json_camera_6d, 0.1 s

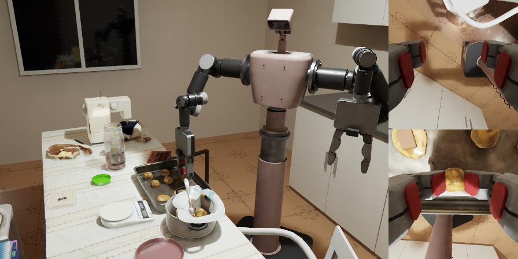R -46 252 1780, 0 94 35, -42 -32 85, 20. L 602 143 1344, 0 94 35, -83 -20 52, 106. Base. Camera 885, 0 -94 -34
{"right": {"position": [-0.046, 0.252, 1.780], "rotation": [-0.907, 0.151, -0.394, -0.422, -0.315, 0.850], "gripper": 0.020}, "left": {"position": [0.602, 0.143, 1.344], "rotation": [-0.560, 0.290, -0.776, -0.829, -0.201, 0.523], "gripper": 0.106}, "base": [0.000, 0.000, 0.000]}

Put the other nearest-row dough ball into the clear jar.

{"right": {"position": [-0.048, 0.232, 1.772], "rotation": [-0.907, 0.151, -0.394, -0.422, -0.315, 0.850], "gripper": 0.019}, "left": {"position": [0.602, 0.143, 1.344], "rotation": [-0.559, 0.289, -0.777, -0.829, -0.201, 0.522], "gripper": 0.106}, "base": [0.000, 0.000, -0.001]}
